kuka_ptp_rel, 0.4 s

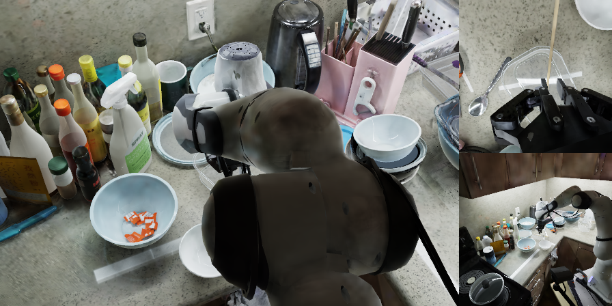R joints 6 33 11 -98 -7 131 -3, 644 177 89, -1 0 -100, -40 92 1, 23. Camera -60 75 1017, 63 10 -77, 16 -99 0

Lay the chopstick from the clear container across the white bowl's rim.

PTP_REL {A1 0.37, A2 1.67, A3 -0.36, A4 -0.02, A5 -0.58, A6 1.74, A7 0.46}
GRIP(23.6)
